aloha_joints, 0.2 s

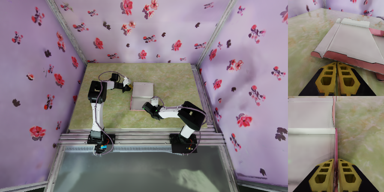R joints 55 94 39 -8 37 49, 267 -95 23, 69 -4 -72, -3 -100 2, 6. L joints -7 133 82 -8 60 50, 458 95 17, 14 -89 -44, -98 -20 9, 0. Camera -165 -5 951, 50 -1 -87, 0 -100 1
[-0.130, 2.317, 1.427, -0.145, 1.042, 0.874, 0.00, 0.964, 1.643, 0.684, -0.142, 0.643, 0.847, 0.07]

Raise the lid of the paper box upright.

[-0.126, 2.320, 1.431, -0.153, 1.054, 0.879, 0.00, 0.966, 1.639, 0.683, -0.138, 0.636, 0.841, 0.04]
